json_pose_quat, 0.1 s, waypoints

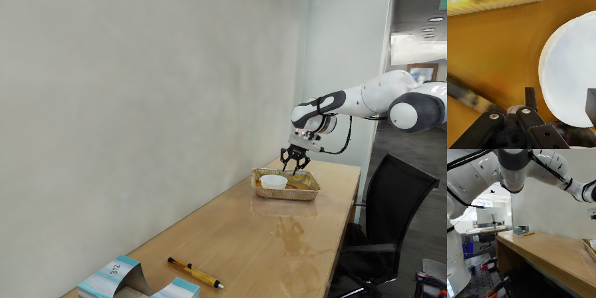R 723 -373 120, 27 9 -96, 91 29 29, 45. Camera 314 767 499, 55 -80 -23, -82 -57 1
{"arm": {"position": [0.723, -0.373, 0.120], "rotation": [0.086, 0.583, 0.799, 0.117], "gripper": 0.045}}

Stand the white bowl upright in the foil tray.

{"arm": {"position": [0.701, -0.375, 0.169], "rotation": [0.084, 0.587, 0.797, 0.111], "gripper": 0.071}}
